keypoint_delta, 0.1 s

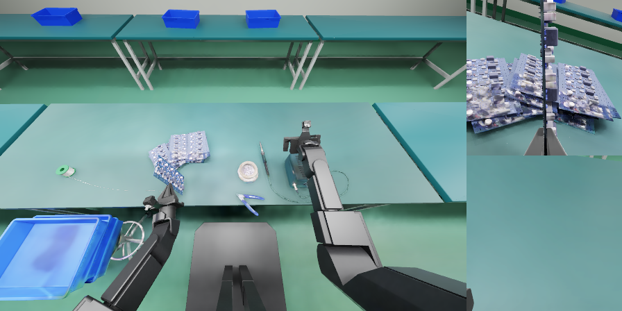R 301 513 389, 10 53 84, 99 -16 -2, 99. L -260 558 174, -19 11 98, 94 -26 21, 2. Base. Camera 702, 1 87 50, 100 -1 0

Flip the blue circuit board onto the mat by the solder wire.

R500500500504499500496501500 L487500501498496500508498502 B500500500
